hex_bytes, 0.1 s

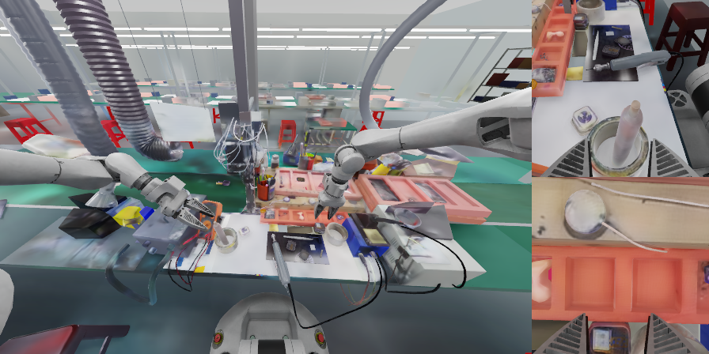R 278 584 455, 0 100 6, 100 0 -3, 54. L -229 498 364, 72 68 -11, -12 -3 -99, 54. Base. Camera 655, 1 61 80, 100 -1 0

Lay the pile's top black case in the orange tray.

7E78008438007FB7F88CF8008008008008008008A4800800800
